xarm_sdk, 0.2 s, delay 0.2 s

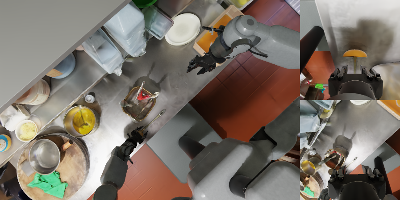R 419 -206 451, 4 35 -93, -72 -64 -27, 54. L 360 157 23, 0 -60 -80, 100 1 -1, 41. Camera 410 66 1319, 5 -5 -100, -67 -74 0
right.set_servo_cartesian([419.1, -205.6, 451.1, -163.6, 13.1, -44.7])
right.set_gripper_position(512)
left.set_servo_cartesian([360.1, 157.0, 22.9, -179.6, 36.5, 90.8])
left.set_gripper_position(389)

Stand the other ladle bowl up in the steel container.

right.set_servo_cartesian([419.1, -205.4, 451.1, -163.6, 13.1, -44.7])
right.set_gripper_position(520)
left.set_servo_cartesian([362.2, 154.9, 14.8, -180.0, 36.5, 90.7])
left.set_gripper_position(380)
